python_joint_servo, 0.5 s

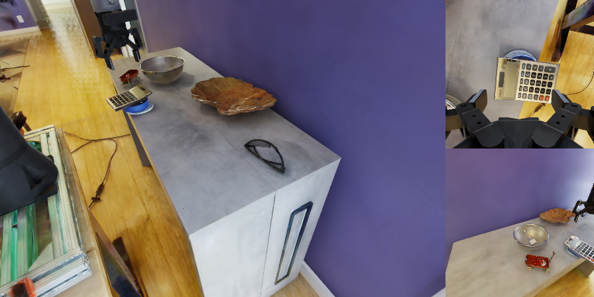R joints -154 -86 124 -128 -91 102, 339 307 166, 1 -1 -100, -97 -23 0, 85. Camera 197 -531 436, 39 66 -64, 84 -54 -4
arm.servo_j([-2.696, -1.494, 2.167, -2.241, -1.584, 1.786])
arm.gripper.move(0.085)

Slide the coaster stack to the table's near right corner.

arm.servo_j([-2.584, -1.334, 2.107, -2.338, -1.583, 2.008])
